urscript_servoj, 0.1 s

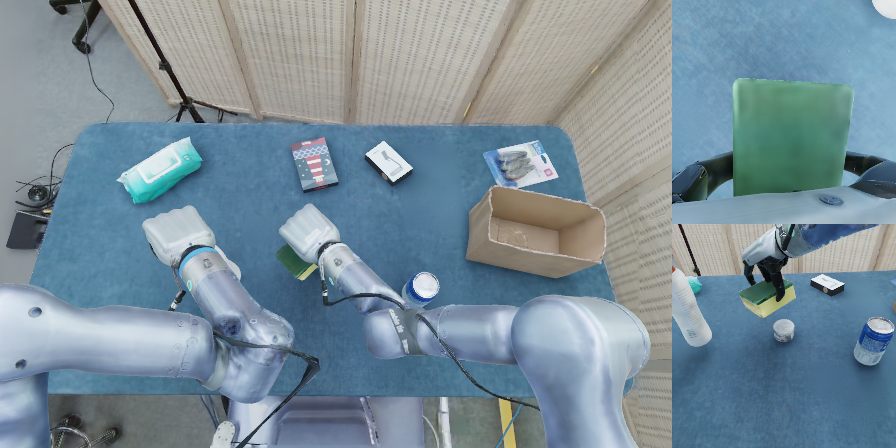R joints 93 -78 6 -94 -9 39 -52, 440 34 165, -15 7 -99, 68 74 -6, 57, tips -11 95 114, -24 144 132, -26 82 77, -42 82 68, -57 81 56. L joints -97 -76 -26 -102 -58 107 59, 408 219 251, 1 0 -100, 85 53 1, 35, tips 6 96 114, 24 128 139, 34 78 102, 40 80 69, 56 80 59. Camera 226 -22 854, 37 0 -93, 2 -100 1
servoj([1.6171, -1.3652, 0.1042, -1.6358, -0.1549, 0.6878, -0.9067]) # right
rq_move(111) # right
set_thumb([-0.011, 0.095, 0.114]) # right
set_index([-0.024, 0.144, 0.132]) # right
set_middle([-0.026, 0.082, 0.077]) # right
set_ring([-0.042, 0.082, 0.068]) # right
set_little([-0.057, 0.081, 0.056]) # right
servoj([-1.6878, -1.3335, -0.4595, -1.7768, -1.0144, 1.8655, 1.0354]) # left
rq_move(170) # left
set_thumb([0.006, 0.096, 0.114]) # left
set_index([0.024, 0.128, 0.139]) # left
set_middle([0.034, 0.078, 0.102]) # left
set_ring([0.040, 0.080, 0.069]) # left
set_little([0.056, 0.080, 0.059]) # left

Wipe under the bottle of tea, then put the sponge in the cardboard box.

servoj([1.5987, -1.1122, 0.0750, -1.8046, -0.0847, 0.6562, -0.9054]) # right
rq_move(224) # right
set_thumb([-0.011, 0.095, 0.115]) # right
servoj([-1.7815, -1.4849, -0.4821, -1.7101, -1.0643, 1.9479, 0.9613]) # left
rq_move(255) # left
set_thumb([0.007, 0.096, 0.115]) # left
